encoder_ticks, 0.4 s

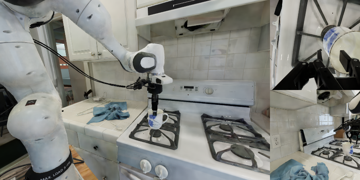R joints -15 -11 -5 -140 1 132 40, 441 -157 139, 3 3 -100, 87 50 4, 34. Camera -41 -458 396, 72 66 -22, 67 -74 -4
1874,1927,1988,454,2061,3546,2503,34

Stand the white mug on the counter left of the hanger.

1875,1965,1992,450,2058,3578,2510,33
